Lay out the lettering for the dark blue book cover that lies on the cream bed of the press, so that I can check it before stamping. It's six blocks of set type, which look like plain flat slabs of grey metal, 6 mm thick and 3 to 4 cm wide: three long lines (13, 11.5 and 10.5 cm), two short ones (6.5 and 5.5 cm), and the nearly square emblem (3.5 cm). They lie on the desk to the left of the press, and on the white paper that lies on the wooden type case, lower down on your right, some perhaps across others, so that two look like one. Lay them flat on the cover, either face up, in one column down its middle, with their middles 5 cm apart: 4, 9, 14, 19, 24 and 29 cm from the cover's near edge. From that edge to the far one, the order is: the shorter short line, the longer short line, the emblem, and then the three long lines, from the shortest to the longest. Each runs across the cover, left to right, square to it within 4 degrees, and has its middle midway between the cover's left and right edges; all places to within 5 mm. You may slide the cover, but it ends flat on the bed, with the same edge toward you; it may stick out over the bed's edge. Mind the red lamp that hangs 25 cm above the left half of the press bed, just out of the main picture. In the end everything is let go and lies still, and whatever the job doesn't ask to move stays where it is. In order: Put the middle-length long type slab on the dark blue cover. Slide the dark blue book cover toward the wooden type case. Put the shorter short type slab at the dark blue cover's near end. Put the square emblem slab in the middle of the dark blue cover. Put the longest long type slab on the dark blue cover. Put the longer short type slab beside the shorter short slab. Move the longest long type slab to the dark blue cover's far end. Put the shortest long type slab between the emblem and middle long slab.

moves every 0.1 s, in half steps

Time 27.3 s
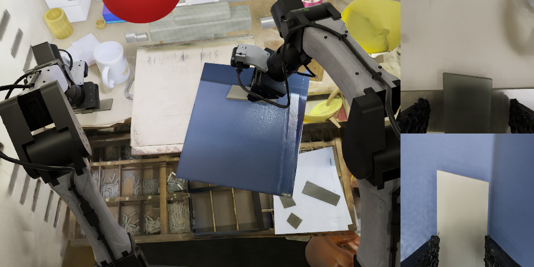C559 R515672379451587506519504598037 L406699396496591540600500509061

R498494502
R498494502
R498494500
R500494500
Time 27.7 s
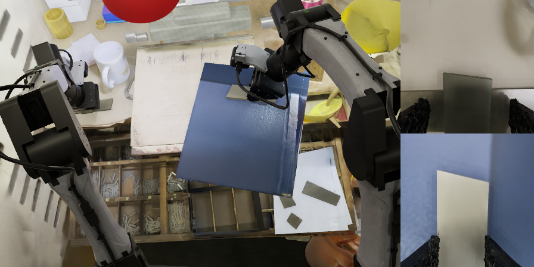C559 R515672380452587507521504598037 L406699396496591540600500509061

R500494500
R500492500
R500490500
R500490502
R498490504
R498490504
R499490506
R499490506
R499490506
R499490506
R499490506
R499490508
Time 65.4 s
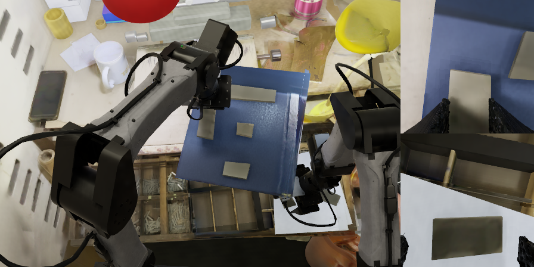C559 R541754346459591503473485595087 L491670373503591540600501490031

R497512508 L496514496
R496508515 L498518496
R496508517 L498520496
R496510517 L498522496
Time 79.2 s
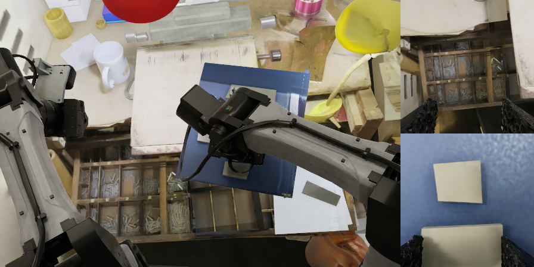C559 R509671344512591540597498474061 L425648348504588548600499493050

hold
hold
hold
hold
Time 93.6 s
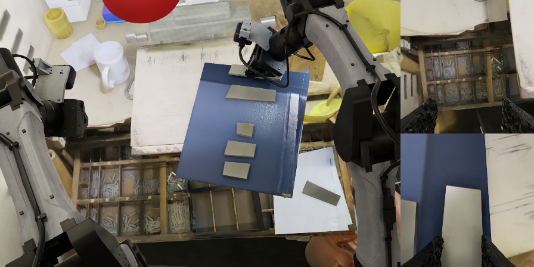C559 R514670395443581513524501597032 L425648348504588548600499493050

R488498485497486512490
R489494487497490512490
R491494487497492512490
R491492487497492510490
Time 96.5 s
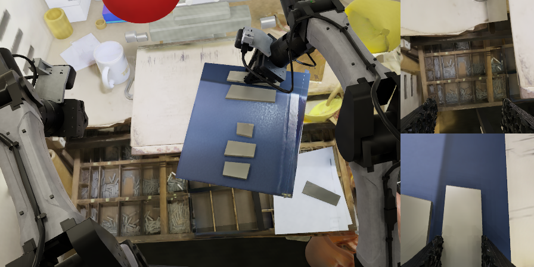C559 R513672392437577508518505598032 L425648348504588548600499493050

R504496504
R502494502
R502496502
R500496502
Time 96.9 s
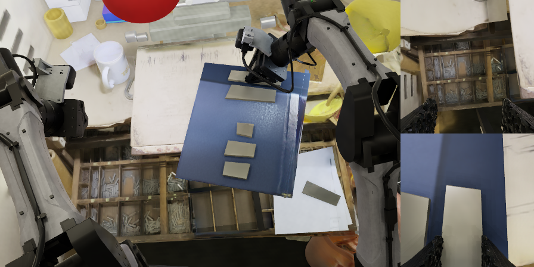C559 R514672392438578509519504598032 L425648348504588548600499493050

hold
R498496500
R498496502
R498496502
R498496502
R498496502
R500496502
R500496502
R498496502
R498496500
R498496500
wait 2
R494494503
R492492505
R492492505
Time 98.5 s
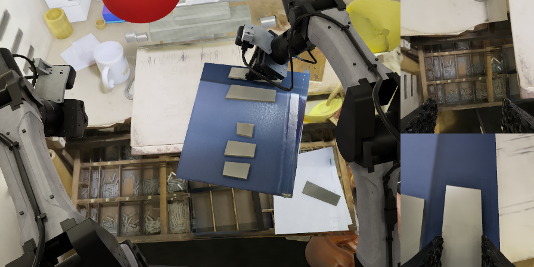C559 R514670394439578512520501598032 L425648348504588548600499493050

R492500499
R493512493494498503490
R493514493494498503490
R493514493494498503490
R493514493494498503490
R491514493494496503490
R493512493494498503490
R493512493494498503490
R493512493494498503490
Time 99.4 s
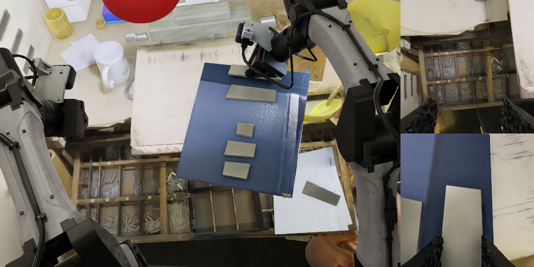C559 R514669394439578513520500598032 L425648348504588548600499493050

R493512493494498503490
R493512495494498501490
R495514494
R498512496
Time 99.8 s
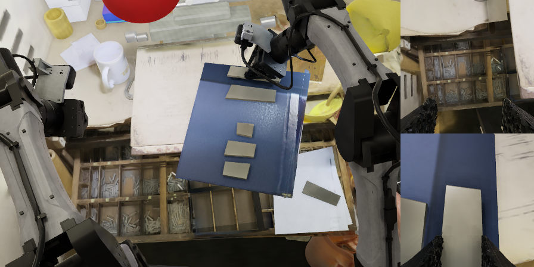C559 R514670393438578510520503598032 L425648348504588548600499493050

R498506500
hold
hold
hold
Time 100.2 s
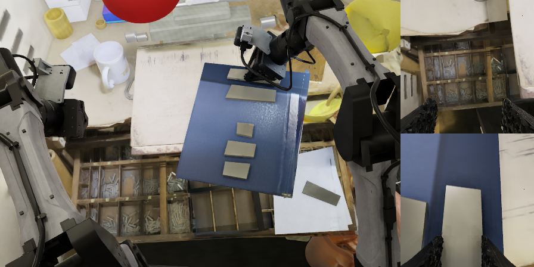C559 R514671393438578509520504598032 L425648348504588548600499493050

R500496504
R500496502
R500496504
R500496504
R500496504
R500496502
hold
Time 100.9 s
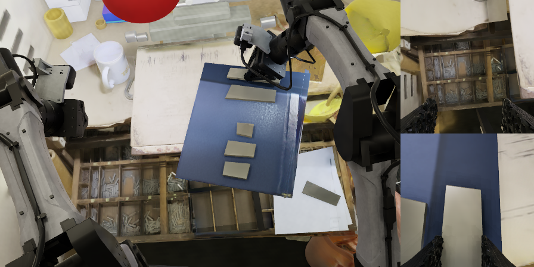C559 R514671393438578510520503598032 L425648348504588548600499493050

hold
R500498502502500500514
R500498500502500500511
R500498500502500500509
hold
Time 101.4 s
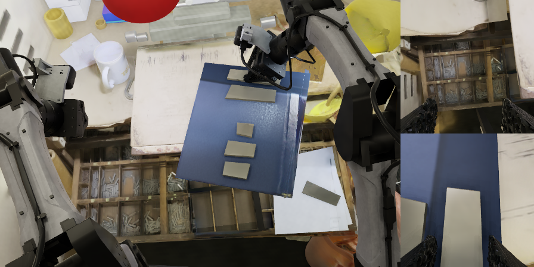C559 R514671393438578510520503598042 L425648348504588548600499493050

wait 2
R500498498
R500494498
R500492498
R502488498
R502478500
R500468502
R507454493504504498500
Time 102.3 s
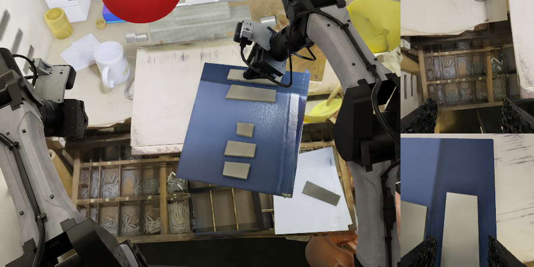C559 R513667394438578511519501598042 L425648348504588548600499493050

R514456484501506492500
R534468458501510488521
R554468440506514483521
R561462435510516485512
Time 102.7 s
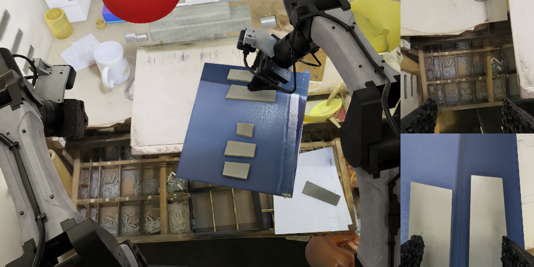C559 R517668385442581508521506598063 L425648348504588548600499493050

R568452455521516486500
R573458468525516487500
R583478465521516486500
R572484480517514488500
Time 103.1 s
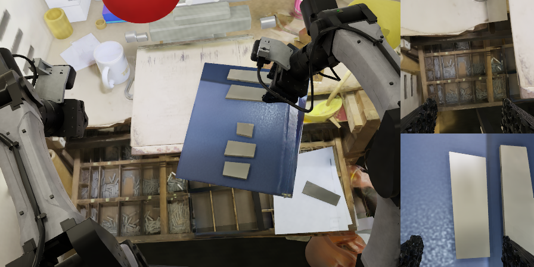C559 R525664375447583514526500596063 L425648348504588548600499493050

R573482484517512488500
R576480480519510488500
R589484464517510486500
R574480474517508486500
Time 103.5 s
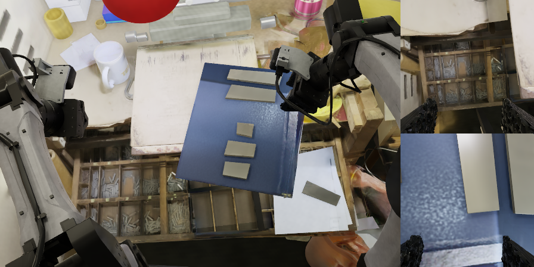C559 R534663369451585519531497595063 L425648348504588548600499493050

R574484478519506486500
R578496476517506486500
R595508468513508487500
R578498480513506489500
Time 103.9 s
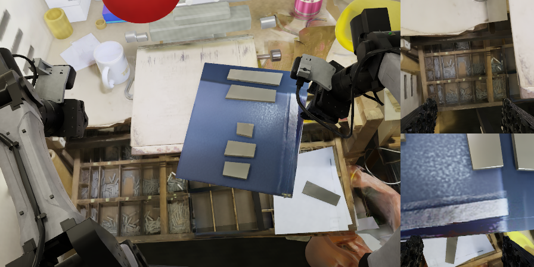C559 R545664364454586523535493594063 L425648348504588548600499493050

R567512487515504488500
R563530485515502488500
R570550478513504487500
R561532491513504489500
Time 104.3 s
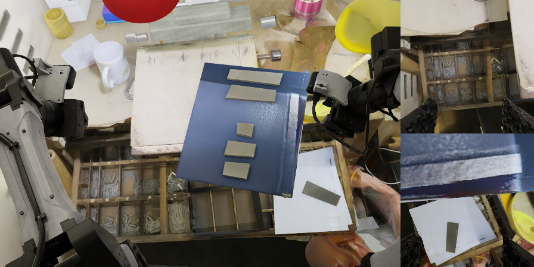C559 R553671359456587524536492593063 L425648348504588548600499493050

R550534501517502488500
R543544503517502488500
R546564495515504488500
R540544502515504488500
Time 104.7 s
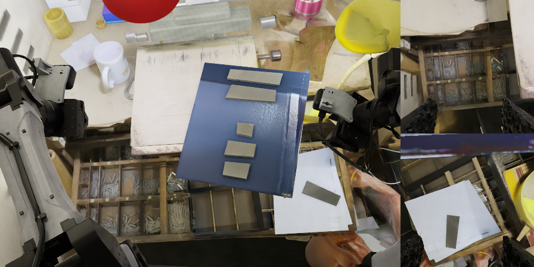C559 R557680356458587525537491593063 L425648348504588548600499493050

R539544508517504488500
R538548512519504488500
R539568504515506488500
R535550506513506491500
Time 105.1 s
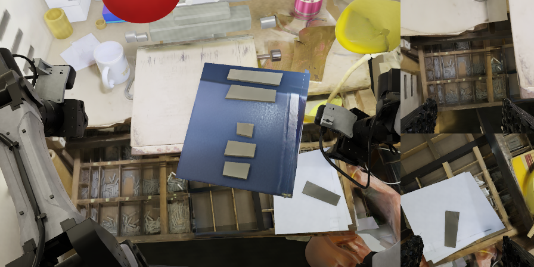C559 R559690354459587528538488592063 L425648348504588548600499493050

R534554512513506491500
R534566512511506491500
R532588503507506491500
R528570503505504491500
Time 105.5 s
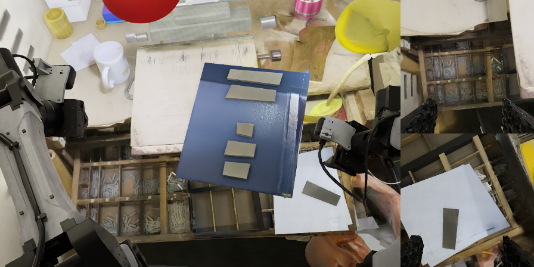C559 R561702353461587530539486591063 L425648348504588548600499493050

R529566507507504491500
R529568511511504493500
R530588503507506493500
R526570499505504493500
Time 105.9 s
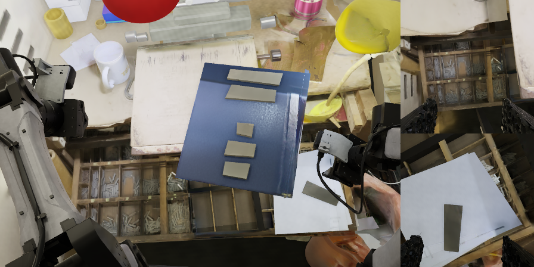C559 R562713351462587530540487591063 L425648348504588548600499493050

R525564505508504495500
R525566509512504495500
R524584501508504497500
R518568498506502497500
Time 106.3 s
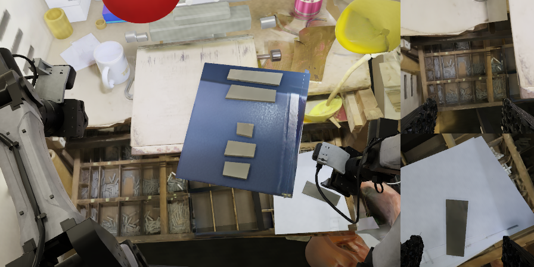C559 R564723350462587530541486590063 L425648348504588548600499493050

R517562504508502499500
R517562510510502499500
R516578502506502501500
R514564497
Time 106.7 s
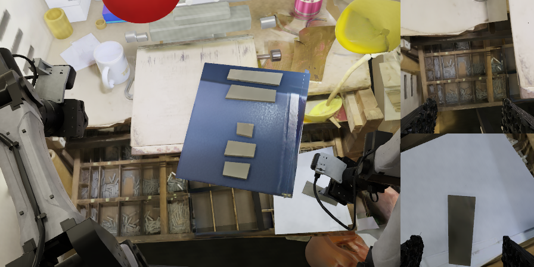C559 R564735349462587530541487590063 L425648348504588548600499493050

R512552501506500501500
R513542509508500503500
R511544507506500503500
R511540509506500503500
